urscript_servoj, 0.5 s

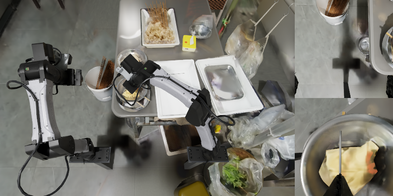R joints 52 121 120 -61 -2 0, 310 102 182, 25 39 -89, 80 -60 -4, 1. L joints 11 76 99 -85 7 10, 273 348 307, 47 -2 -88, -1 -100 2, 94. Camera -164 10 952, 47 0 -88, 0 -100 0
servoj([0.9068, 2.1135, 2.1030, -1.0722, -0.0384, -0.0086]) # right
rq_move(252) # right
servoj([0.1988, 1.3343, 1.7313, -1.4787, 0.1171, 0.1685]) # left
rq_move(0) # left

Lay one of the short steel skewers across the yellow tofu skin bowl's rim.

servoj([0.9522, 2.1457, 2.2127, -1.0639, 0.0280, 0.0658]) # right
rq_move(255) # right
